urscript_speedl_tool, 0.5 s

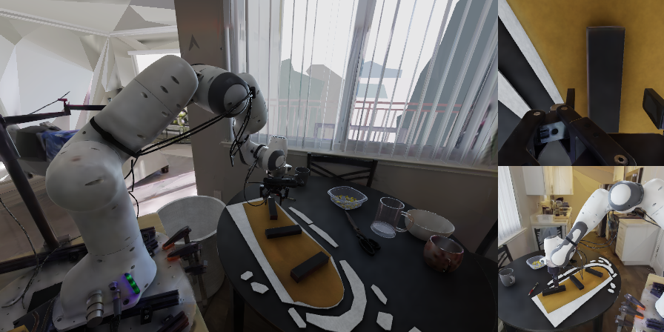R 123 566 854, -2 100 0, -100 -2 5, 69. Camera 627, 0 39 92, 100 0 0

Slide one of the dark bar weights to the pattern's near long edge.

speedl(in_tool([0.000, -0.001, -0.001, -0.01, -0.01, 0.00]), a=5)
rq_move(54)
